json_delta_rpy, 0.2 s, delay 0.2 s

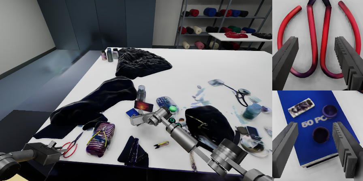R 710 -14 81, 67 23 -70, 32 -95 0, 33. L 487 446 43, 53 -21 -82, -37 -93 0, 33. Base. Camera 140 -1 763, 79 0 -61, 1 -100 0

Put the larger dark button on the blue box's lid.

{"right": {"position": {"x": -19.7, "y": -7.2, "z": 27.8}, "grip": 0.34}, "left": {"position": {"x": -19.8, "y": 9.4, "z": 28.2}, "grip": 0.37}}
